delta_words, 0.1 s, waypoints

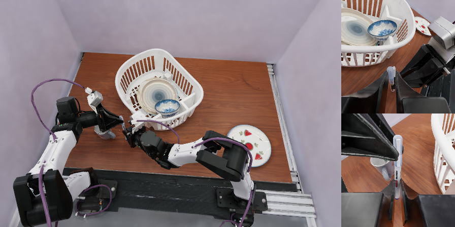R -179 785 358, -73 14 67, 68 23 69, 10. L -194 728 382, 90 18 39, 43 -35 -83, 14. Camera 906, 1 87 49, 100 -1 0

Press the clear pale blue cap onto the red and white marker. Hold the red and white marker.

R left 5 up 31 away 3 tipaway 2 tipleft 6 close 10 L down 23 near 11 tipnear 8 ccw 2 close 14
